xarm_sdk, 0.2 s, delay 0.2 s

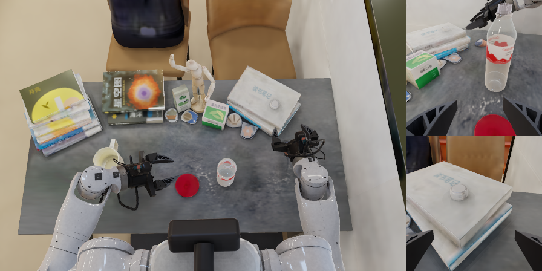R 461 -294 100, 88 11 -46, 13 -99 1, 89. L 312 108 153, 27 -84 -46, -95 -31 0, 61. Camera 13 -9 1305, 34 1 -94, -1 -100 -2
right.set_servo_cartesian([461.2, -294.1, 99.9, 179.3, -62.6, 8.1])
right.set_gripper_position(846)
left.set_servo_cartesian([311.6, 108.1, 153.3, -179.6, -62.4, -72.6])
left.set_gripper_position(577)

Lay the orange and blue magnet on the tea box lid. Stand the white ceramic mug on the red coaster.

right.set_servo_cartesian([450.5, -297.9, 95.3, 179.6, -61.7, 7.8])
right.set_gripper_position(850)
left.set_servo_cartesian([311.4, 129.3, 153.7, -179.6, -60.7, -70.4])
left.set_gripper_position(568)
